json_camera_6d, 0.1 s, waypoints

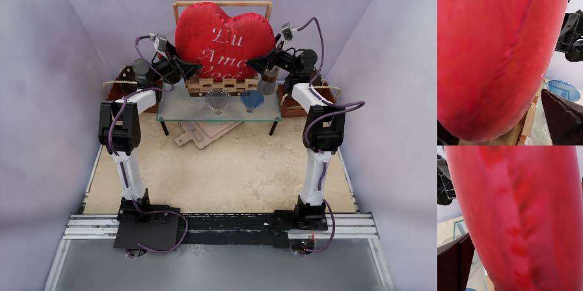R 128 -346 787, -91 -41 -5, 31 -75 58, 82. L -92 -332 792, 87 -49 -5, 38 72 -58, 88. Camera 857, 1 -48 -88
{"right": {"position": [0.128, -0.346, 0.787], "rotation": [0.276, -0.513, -0.813, 0.310, -0.754, 0.580], "gripper": 0.082}, "left": {"position": [-0.092, -0.332, 0.792], "rotation": [-0.320, -0.490, -0.811, 0.376, 0.720, -0.583], "gripper": 0.088}}

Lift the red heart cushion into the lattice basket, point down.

{"right": {"position": [0.178, -0.347, 0.765], "rotation": [0.175, -0.518, -0.838, 0.542, -0.659, 0.521], "gripper": 0.081}, "left": {"position": [-0.152, -0.330, 0.774], "rotation": [-0.244, -0.496, -0.833, 0.613, 0.587, -0.529], "gripper": 0.088}}
